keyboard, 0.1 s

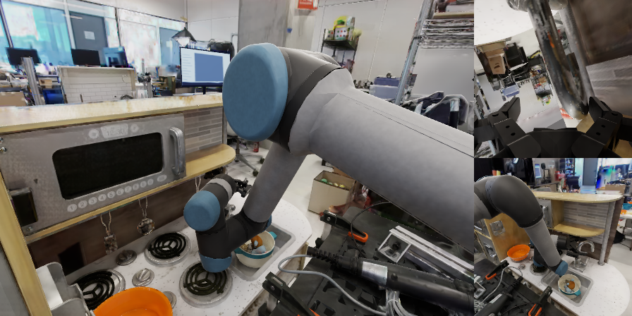R 1 335 696, 23 14 96, -91 -31 26, 85. Camera 572, 2 37 93, 100 -5 0

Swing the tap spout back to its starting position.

> f1 e1 j1
